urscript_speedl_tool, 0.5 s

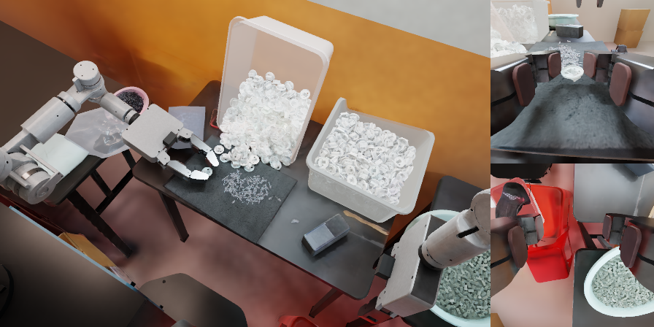R 303 808 161, 0 100 1, 50 -1 87, 101. L -104 880 522, 83 25 -50, -53 4 -85, 36. Camera 932, 0 85 53, 100 0 0

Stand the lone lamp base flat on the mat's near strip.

speedl(in_tool([0.000, 0.000, 0.000, 0.00, 0.00, 0.00]), a=5) # right
rq_move(0) # right
speedl(in_tool([0.098, 0.014, -0.031, -0.03, -0.03, -0.91]), a=5) # left
rq_move(166) # left
